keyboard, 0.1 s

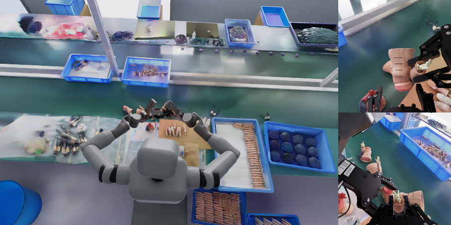R -6 1187 697, -65 48 59, 60 -17 78, 19. L -33 1244 705, 68 50 54, 65 -7 -76, 68. Camera 1328, 2 87 49, 100 -2 0

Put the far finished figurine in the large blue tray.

R> d5 r1 w2 x19 L> a6 r5 s6 z2
